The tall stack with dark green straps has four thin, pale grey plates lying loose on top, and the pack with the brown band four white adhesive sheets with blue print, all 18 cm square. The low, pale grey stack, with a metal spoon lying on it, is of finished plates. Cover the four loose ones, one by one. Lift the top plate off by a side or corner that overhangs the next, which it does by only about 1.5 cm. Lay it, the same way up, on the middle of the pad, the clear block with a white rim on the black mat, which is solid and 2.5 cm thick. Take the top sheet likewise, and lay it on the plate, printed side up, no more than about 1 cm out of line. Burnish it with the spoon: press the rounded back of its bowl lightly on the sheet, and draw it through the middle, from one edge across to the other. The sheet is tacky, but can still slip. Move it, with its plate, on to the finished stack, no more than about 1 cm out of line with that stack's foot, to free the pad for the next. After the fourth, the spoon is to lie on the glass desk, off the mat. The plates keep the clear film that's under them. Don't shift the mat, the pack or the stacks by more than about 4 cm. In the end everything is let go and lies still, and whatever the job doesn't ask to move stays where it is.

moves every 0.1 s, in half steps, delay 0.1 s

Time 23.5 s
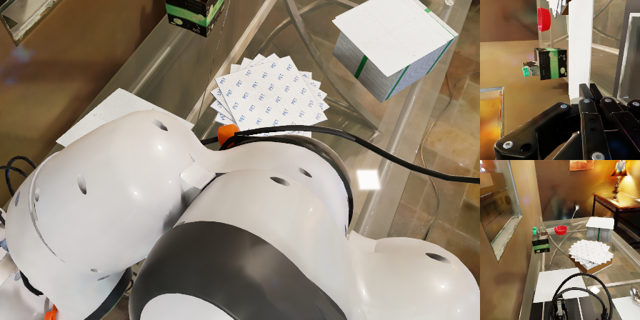C563 R447665332545529585488596474004e509570272

R459592447500508504496
R470586464500508504496
R483570483501510504496
R490556495501508504496
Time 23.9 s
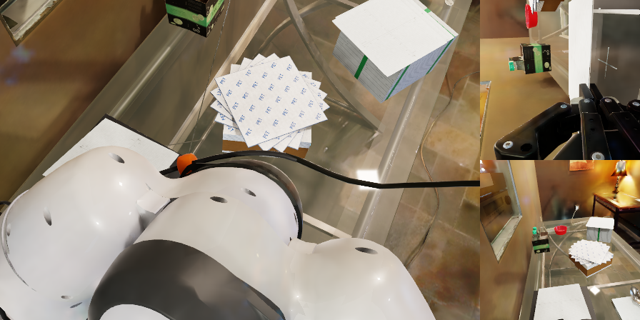C563 R441677322544530585487595473004e501578271

R492540503501508504496
R493528505503506503496
R491520505503506503496
R492518503503506503496
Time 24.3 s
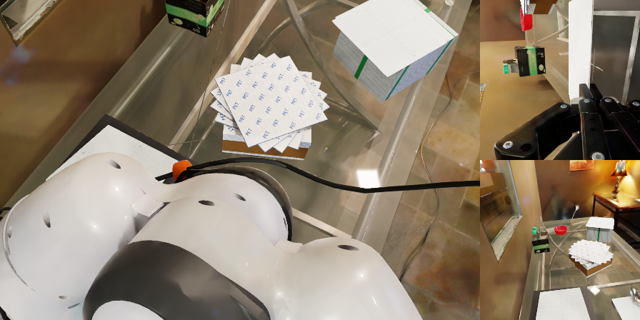C563 R441680322545531584487595472004e500581271

R492518501503504501496
R492520501
R494518500
R496514500
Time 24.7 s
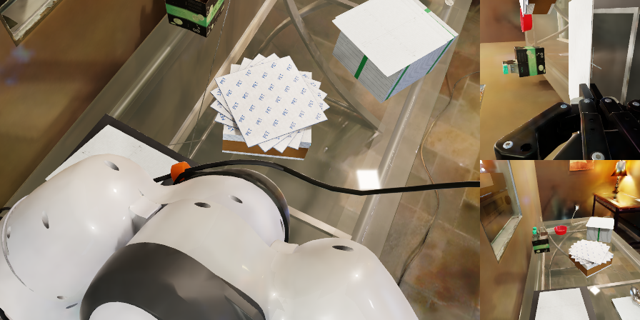C563 R440681323546530584486595473004e499582271

R498508501
R498504501
hold
hold
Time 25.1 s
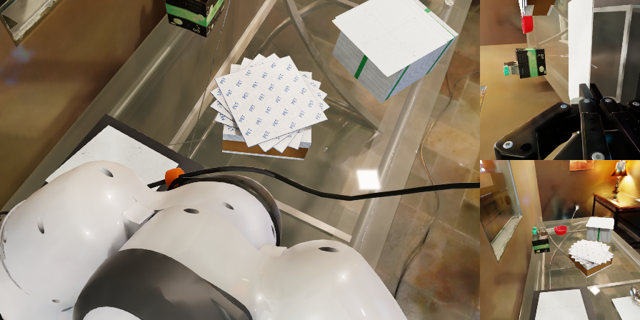C563 R440682323547529583486596475004e498584271

hold
hold
R502500499498500501540
R502500499498500501540
R502500499498500501540
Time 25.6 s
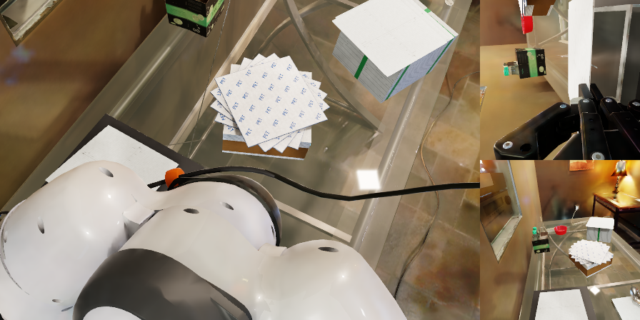C563 R440682323547529583486596475009e498584271

R502500499498500501540
R502500499498500501540
R502500499498500501540
R502500499498500501539
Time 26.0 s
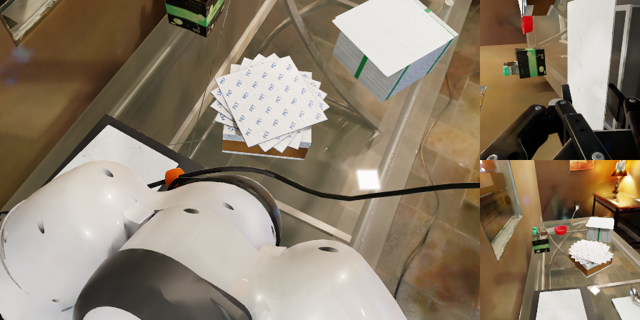C563 R440682323547529583486596474045e498584271

R502500499498500501531
R502500499500500500522
R502498499500500500513
hold
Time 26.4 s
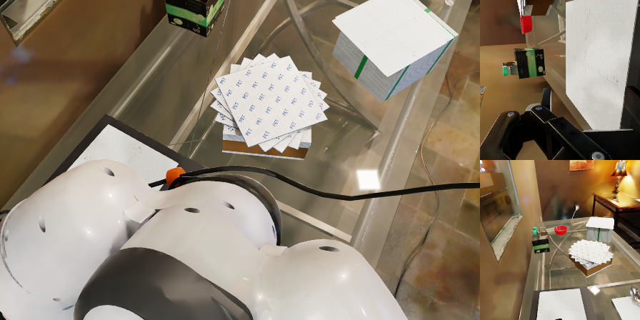C563 R440682323547530583485595474078e498584271

hold
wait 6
R497492491
R491484482
R498474477
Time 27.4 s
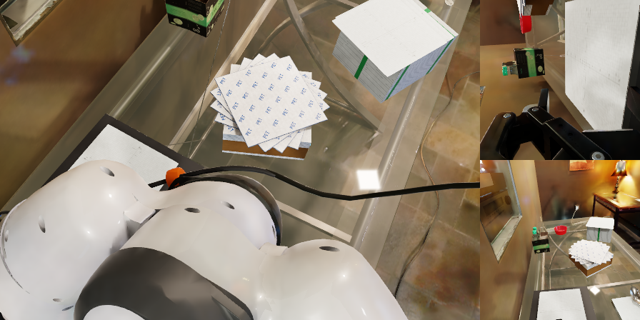C563 R440682322546530583485595474080e498584271

R507464474
R541456491503508497500
R571454508503514497500
R610456532506524498463
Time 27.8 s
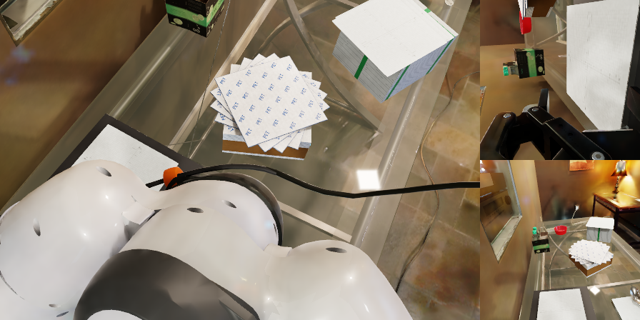C563 R441679319547531583485595473080e499581271

R635460548506534498463
R649466556505542496460
R649470558505548496460
R644474555507550495469
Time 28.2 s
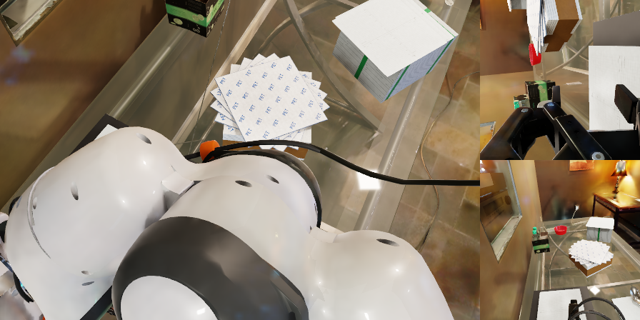C563 R460674327561530573482595476054e507577275

R638476555507552495478
R633482555509552495488
R628484557507550495500
R618490552507544495500
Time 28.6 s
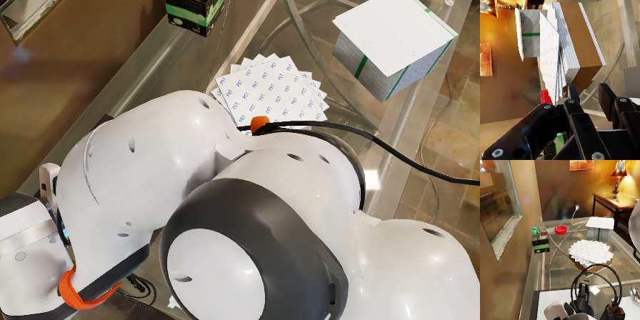C563 R482672336578527556479596483027e515575280

R608494550505538496500
R589500539505528496500
R574506532505520496500
R558510523506512498500
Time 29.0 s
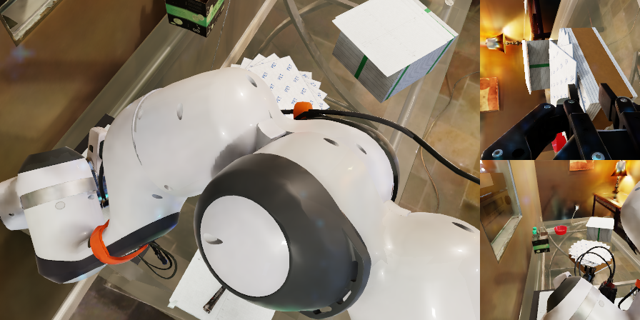C563 R500672344587526541478597488028e521576283

R546514519504508499500
R533514515
R524512512
R514508510
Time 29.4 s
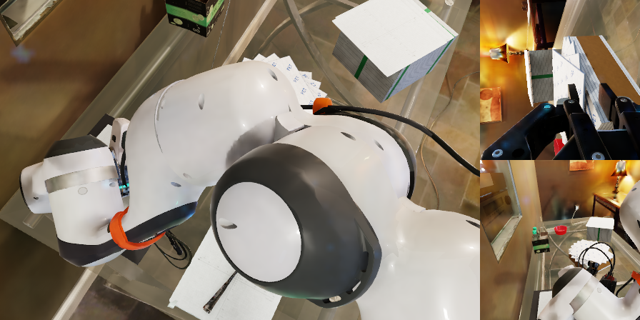C563 R508673347590525537478597489028e524576285

R505506507
R500504506
R498502507
R498502507
R498502507
R498500507
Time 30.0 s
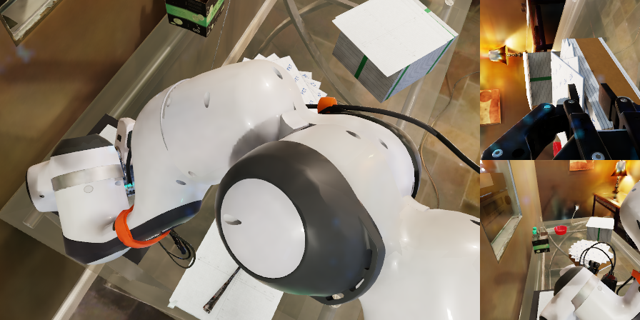C563 R509674347590525537477597489028e525576285

R498500505
R496498506
R495496504
R494496502
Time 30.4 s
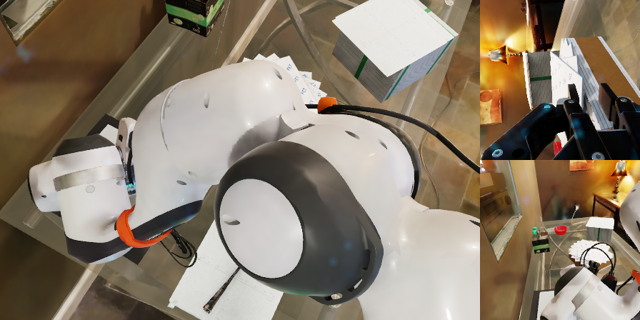C563 R509674347589525537477597490028e525577285

R496496501
hold
hold
hold
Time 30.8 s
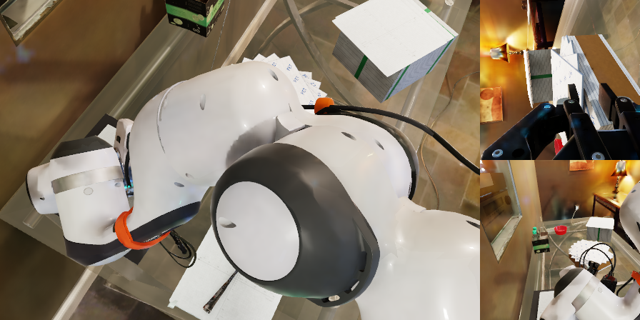C563 R508674347589524538478597490028e524576285

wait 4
R513504506
R526508512
R539512518
R548514521
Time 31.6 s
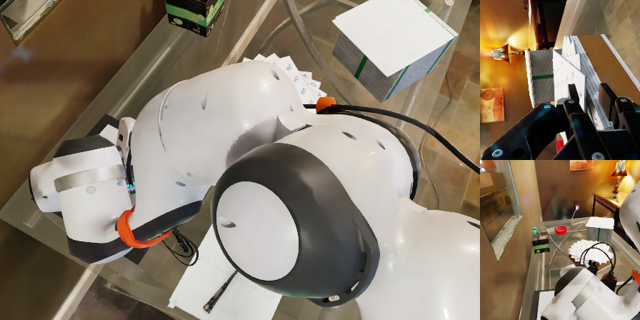C563 R511674349590523538479597491028e525576285

R547514517
R543512512
R530508506
R518504504
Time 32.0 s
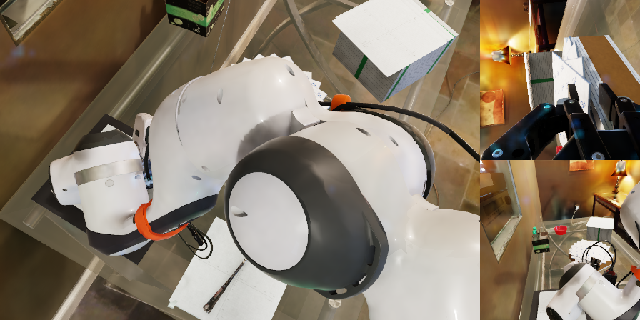C563 R517676352590523537479597491028e528576286

R509502501
R506502498
R504502499
R506502498
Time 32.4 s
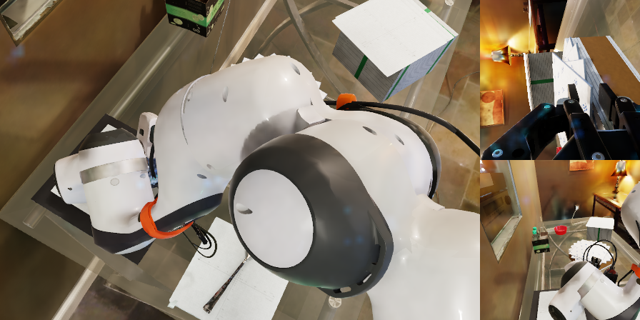C563 R517676352590523537478597491028e528576286

R506502498498498501484
R504502499498500501484
R502502499498500501486
hold
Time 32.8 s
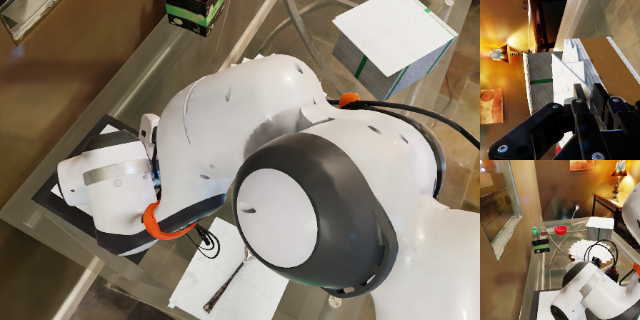C563 R518676352590524538478597491011e529575286

hold
hold
hold
hold
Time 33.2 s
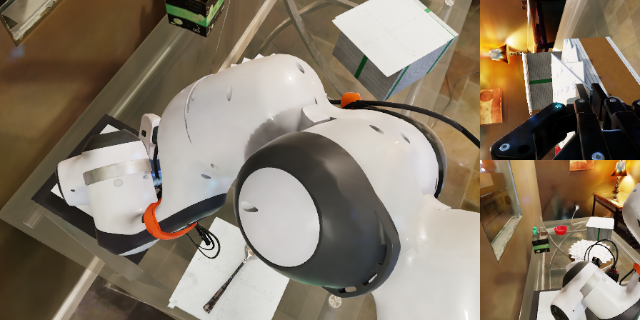C563 R518676352589524538478597490012e529575286

hold
hold
hold
R500498500500500500488
R500496500500500500488
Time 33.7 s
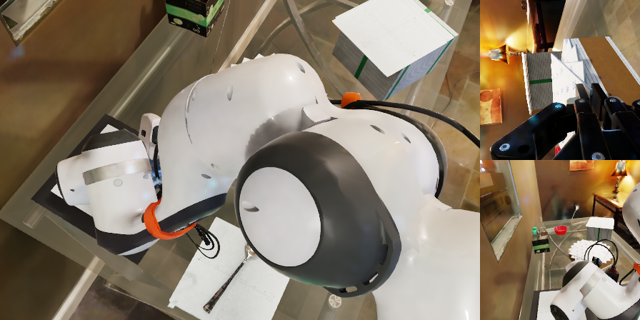C563 R518676352589524538478597490011e529575286

R500494500500500500490
R500498500
R502486499
R502470499
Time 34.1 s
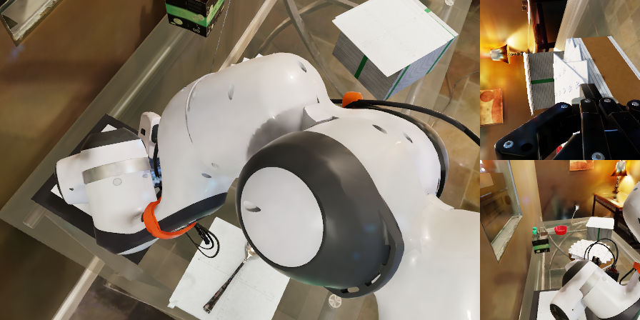C563 R518675352589524538478597491003e530574286

R504456500
R506448500
R510444498
R514444497
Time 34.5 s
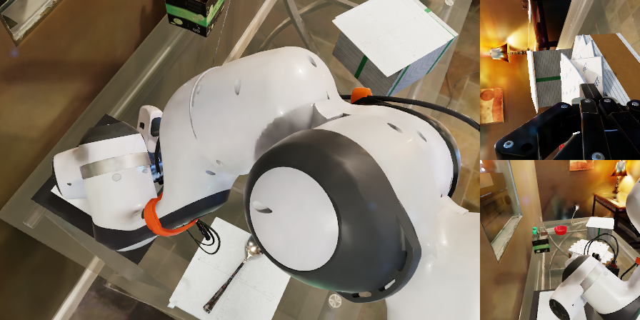C563 R518671353589524538478597491003e531572285

R516446496
R517448494
R514448491
R511448490
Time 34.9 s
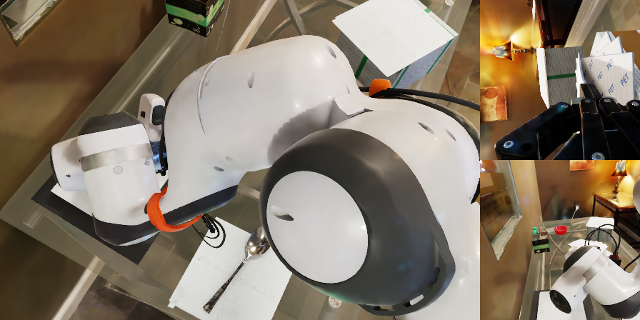C563 R520662354589523539479597491003e533566282

R506450487
R504452488
R504466488
R504480488
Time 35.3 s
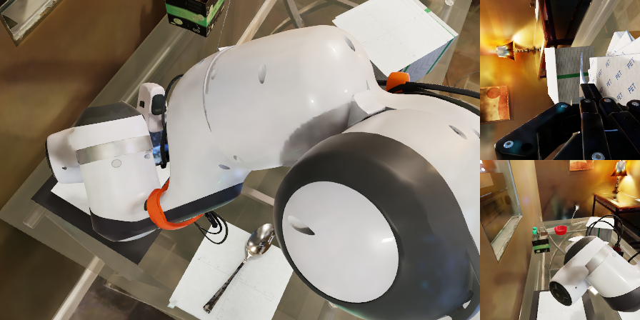C563 R520655354589523539479597491003e535562280

R504492488
R504500488
R502502489
R502500493
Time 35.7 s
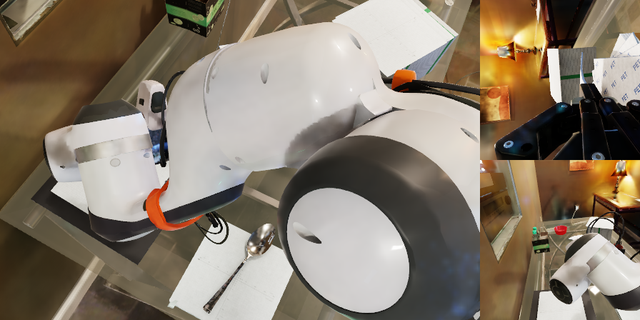C563 R521654353589523539479597491003e535561279

R500498496
hold
hold
hold
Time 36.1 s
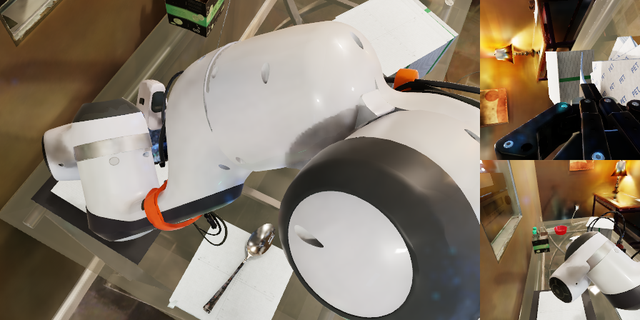C563 R521654353589524538478597490003e535560278

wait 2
R499492496
R497484491
R487476460500496500496
R476472430500492500496
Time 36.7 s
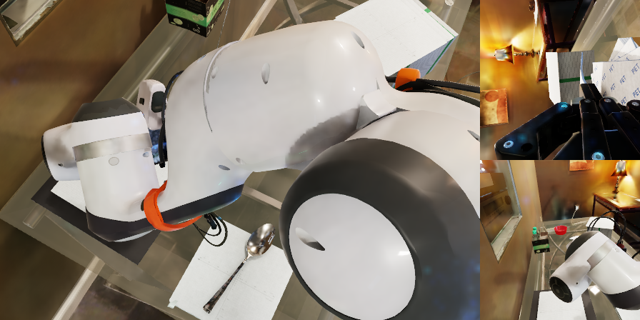C563 R521653352589525537478597490003e535559277

R462476391500480500496
R452480364504472500496
R441488360506464500496
R437494365506460500496
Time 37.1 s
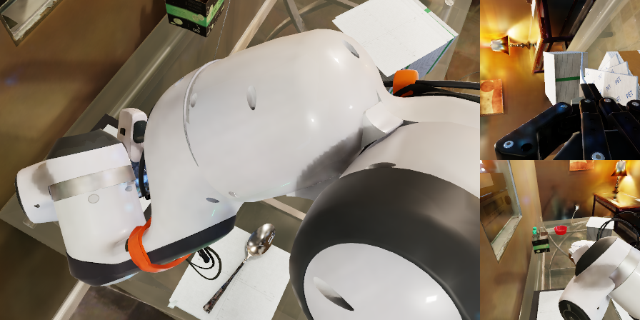C563 R513652334585526546478596485003e533553271

R421504391507456502496
R404514414507456502496
R382526441508454504496
R363536463508452504496
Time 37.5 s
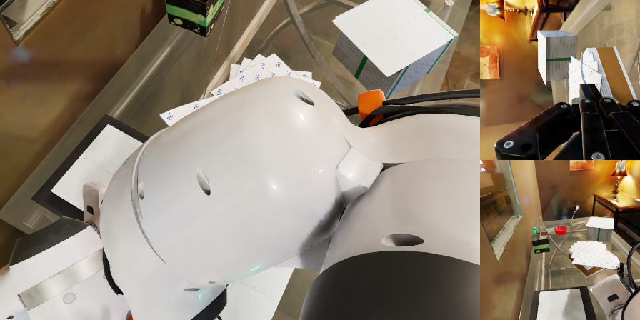C563 R502654319574526562482596480003e530548265

R346550482507454506496
R339566491505458507496
R344578498504466505496
R350586504502474506496
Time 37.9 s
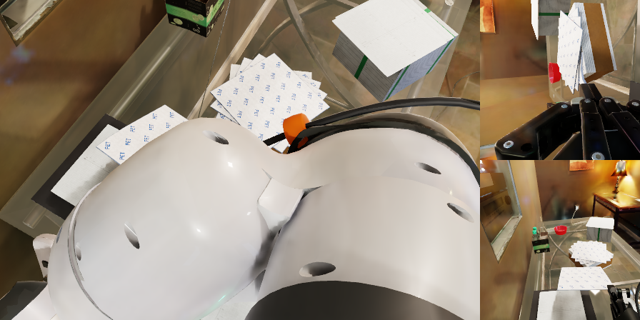C563 R480660314554526580487597477003e520553265

R371588508504486505496
R389586507503494503496
R420578504
R442572500506502500496
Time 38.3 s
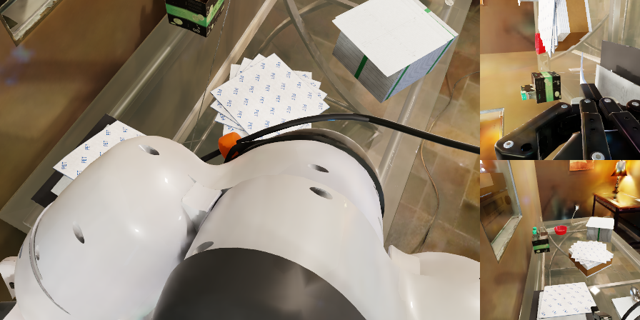C563 R464671313547528584487596475003e512563269

R461558499506502500496
R472544500509502501496
R477526502509502501496
R481514505510502503496
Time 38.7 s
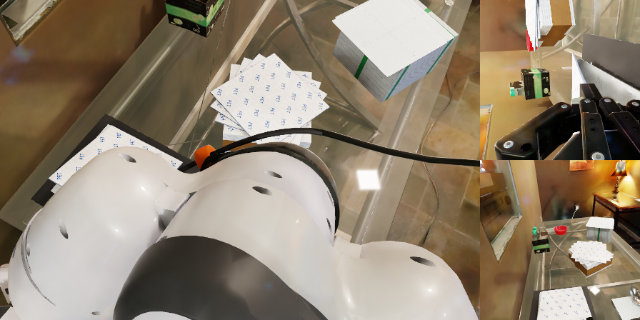C563 R462678312547529583488596473003e507570271

R482506504510502503496
R483504506511502502496
R484504504511502502496
R484504504511502500496
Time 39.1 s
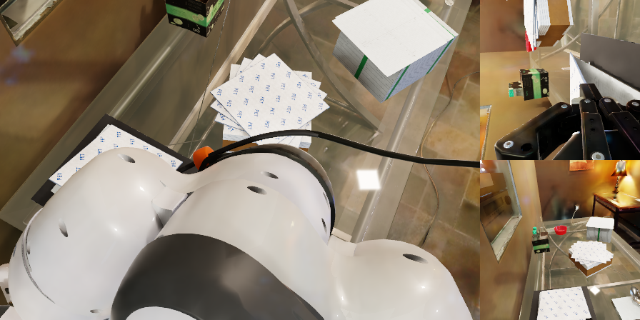C563 R461678313548529583488596474003e507571271

R485508501507502502496
R489508500
R494504502
hold
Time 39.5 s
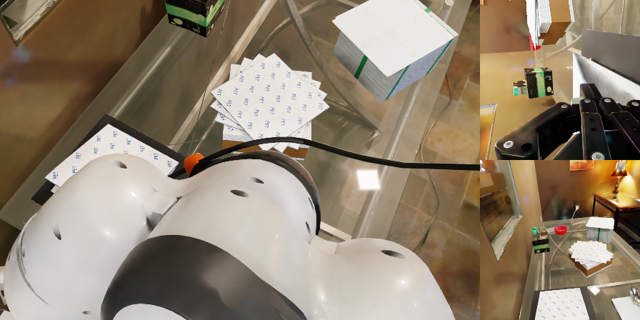C563 R459679313548526584487597477003e505574271

R501498504
R503496501
R502496499
R502496499
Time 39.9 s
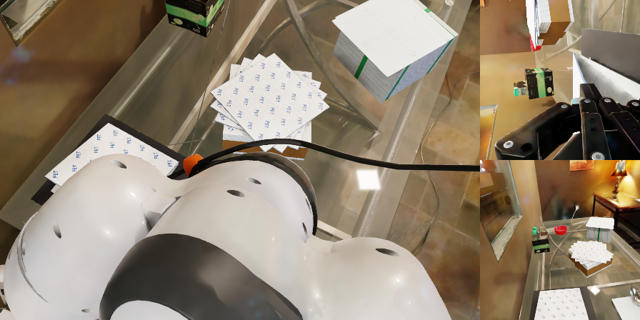C563 R459679313549526584487597478003e504574271

R502496499
R502496499
R502496499
R502496499
R502496499
R502496499
R502496499
R502496499
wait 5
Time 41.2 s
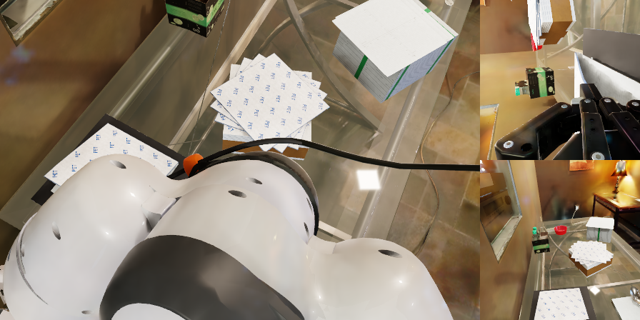C563 R459679313548525584487597478003e504574271

hold
hold
R500504500498500501524
R500504500498500501524
R500504500498500501524
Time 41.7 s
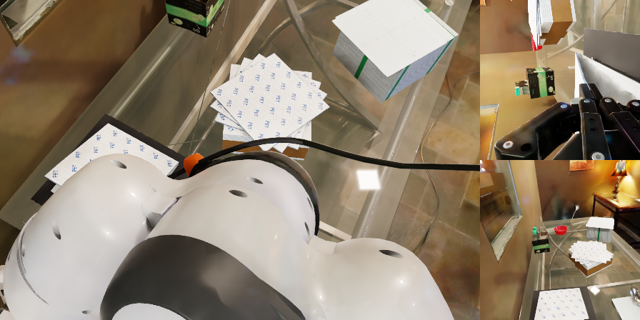C563 R459679313548526584487597478013e505574271

R500502500500500500515
R499502498500500500506
hold
hold
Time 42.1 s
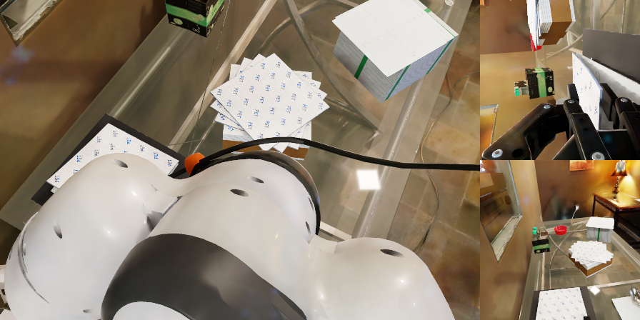C563 R460679313548526584487597478028e505574271

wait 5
R499508498
R499516496
R497526497
R496532495
R497532491
R496528489
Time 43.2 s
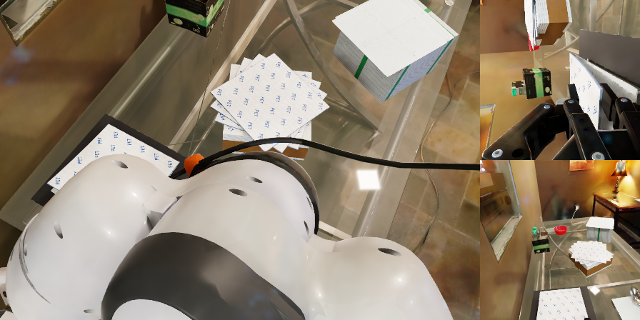C563 R460681312548527583487596476028e504575272

R495522481
R495516474
R496508465
R500504460
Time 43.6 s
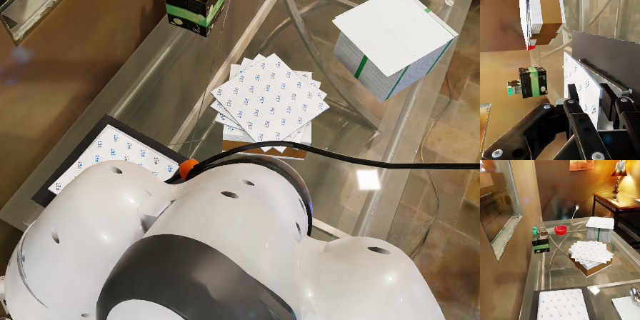C563 R459683309547528584487596475028e503576271

R513494461
R525486465506504498500
R560482471505506502500
R592476477505510507500
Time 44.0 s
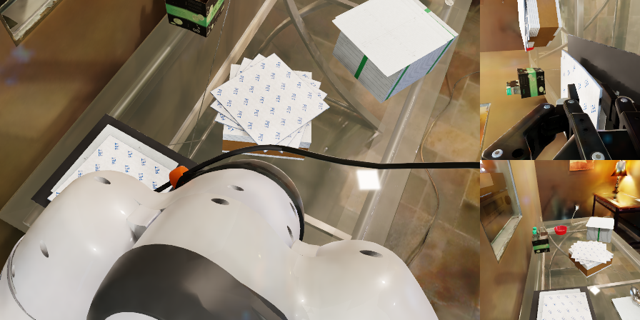C563 R460684304547528584487596475028e503575271

R606476486506524523500
R609476494506534538500
R593480498505542549500
R580484498503546554500
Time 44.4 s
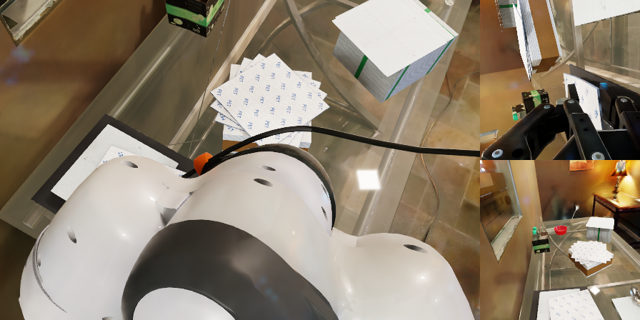C563 R475682301555534577470593480028e511570273

R568488498504548556500
R561490497504550558500
R557490494504550558500
R555490494504550558500
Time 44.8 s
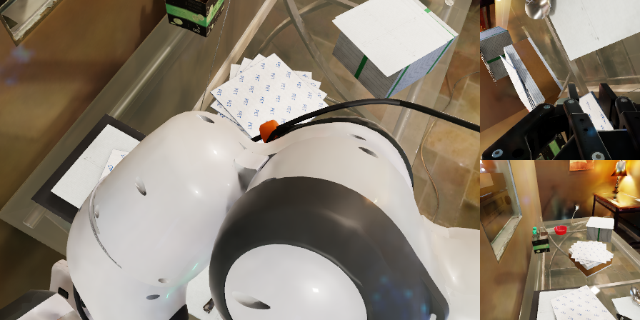C563 R483682300560549564444582489028e522563275

R555490492504550558500
R553490493506550557500
R555488492506550555500
R555488492506550555500
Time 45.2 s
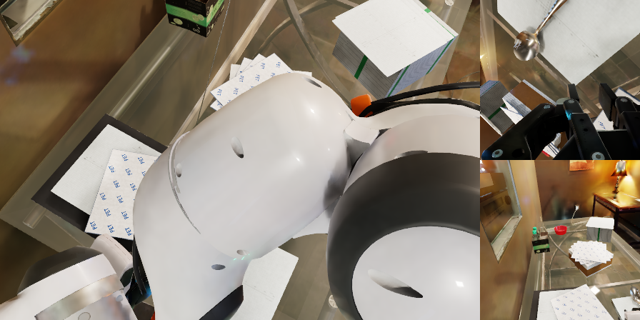C563 R490683299557567548422562507028e538555274

R554486491506552555500
R556484490508552555500
R558482489507552553500
R558482489507552553500
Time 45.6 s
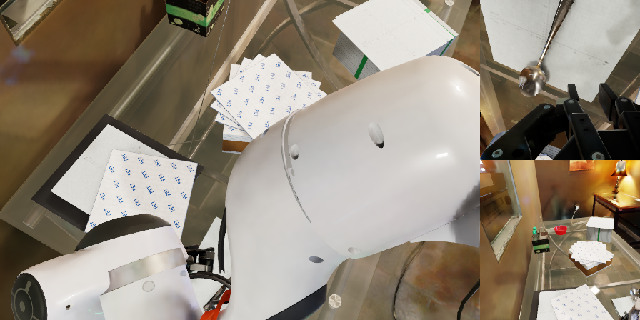C563 R498682297543584533411533532028e557546265

R558480489505548549500
R555480488506546545500
R551482488504540539500
R541484491505534537500
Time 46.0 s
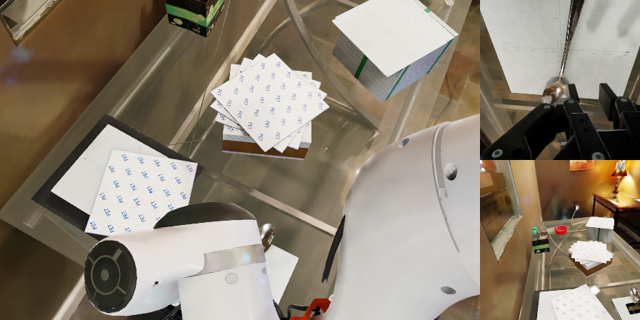C563 R506680295531591526415515550028e571541255

R528496496505526530500
R517506500504520528500
R502510506505512519500
R493510509505508513500
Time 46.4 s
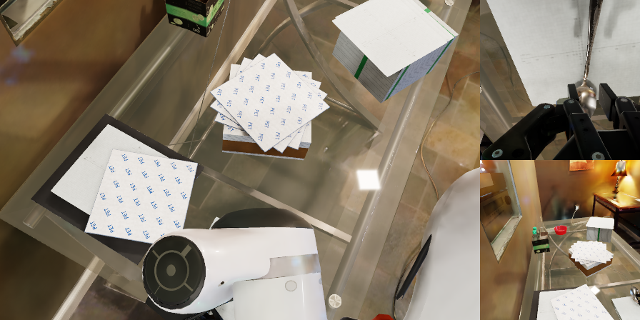C563 R513681292524594523420505560028e583542249

R488506515503506509500
R485500518505504507500
R484496521505502507500
R484494521507502506500
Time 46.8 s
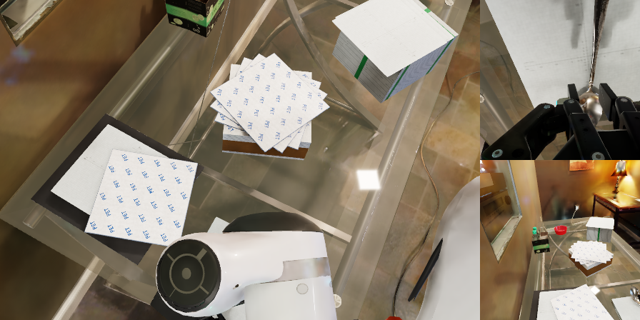C563 R514683291522595522421504561028e584542248

R485494523507502506500
R487494522507504506500
R487494518504502505500
R490496514
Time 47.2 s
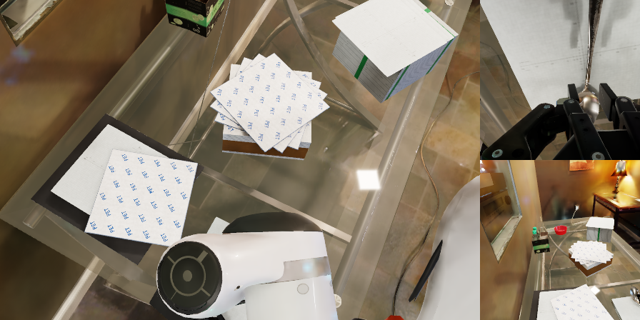C563 R513683292520595524421501562028e585543249

R493496511
R496498508
hold
hold
